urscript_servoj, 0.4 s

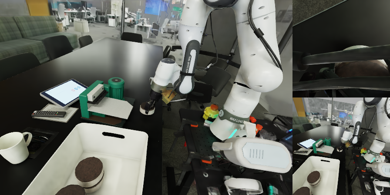R joints -22 28 -11 -151 -41 190 36, 385 -181 46, 14 -6 -99, 46 89 1, 79. Camera 429 561 583, -1 -86 -52, -99 -6 13
servoj([-0.3910, 0.4835, -0.1894, -2.6307, -0.7074, 3.3223, 0.6221])
rq_move(28)

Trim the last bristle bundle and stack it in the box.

servoj([-0.8707, 0.2649, 0.4434, -2.5757, -0.5198, 2.9920, 0.3339])
rq_move(145)
